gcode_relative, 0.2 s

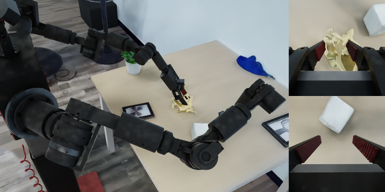R 619 -407 105, 0 24 -97, 100 3 0, 86. L 661 -110 59, 43 -38 -82, -68 -74 -1, 53. Camera -9 -903 985, 35 66 -66, 89 -46 0

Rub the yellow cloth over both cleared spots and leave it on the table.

T2 G91 G1 X-21.7 Y-26.0 Z0.5 A-0.1 B0.1 C0.2 S49.8
